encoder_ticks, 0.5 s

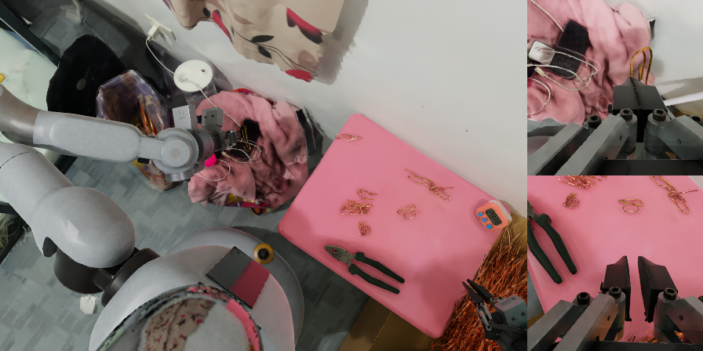R joints -127 22 94 103 38 -14 -72, 342 -394 786, 35 61 -71, 87 -49 0, 11. L joints 23 -10 47 -136 -129 -21 -51, 351 231 635, 53 -11 -84, 54 -72 43, 1. Camera 154 7 1669, 14 10 -98, 58 -81 0
605,2296,3117,3224,2479,1890,1225,11,2310,1931,2579,503,580,1810,1464,1

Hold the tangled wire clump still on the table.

569,2289,3147,3204,2496,1897,1226,12,2364,2036,2600,624,448,1796,1578,0
